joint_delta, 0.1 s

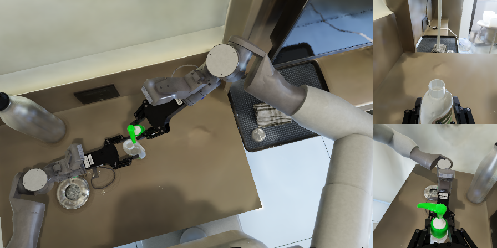R joints 72 39 -67 -96 51 27 62, 359 60 343, -24 85 -48, 96 27 -1, 27. L joints -5 52 25 -95 -38 -7 -62, 361 111 161, 12 -97 -20, -99 -12 0, 52. Camera 169 -10 1022, 25 -6 -97, -24 -97 0

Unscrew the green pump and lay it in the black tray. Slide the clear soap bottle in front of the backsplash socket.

R558527472472455561537473 L500516503484485506519459
